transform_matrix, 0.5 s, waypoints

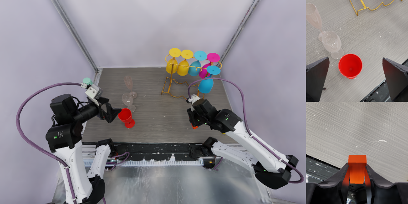R 150 -204 180, 52 20 -83, 42 -90 5, 25. L 163 219 350, 71 -61 -35, -63 -78 6, 86. Camera -112 13 855, 49 2 -87, 0 -100 -3
right matrix: 0.744 0.423 0.517 0.150 0.377 -0.905 0.198 -0.204 0.551 0.047 -0.833 0.180; gripper: 0.025
left matrix: 0.312 -0.626 0.714 0.163 -0.174 -0.777 -0.605 0.219 0.934 0.064 -0.352 0.350; gripper: 0.086

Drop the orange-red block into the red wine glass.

right matrix: 0.312 0.767 0.560 0.161 0.373 -0.641 0.671 -0.015 0.874 0.000 -0.486 0.267; gripper: 0.000
left matrix: -0.116 -0.790 0.602 0.180 0.051 -0.610 -0.791 0.199 0.992 -0.061 0.111 0.514; gripper: 0.087
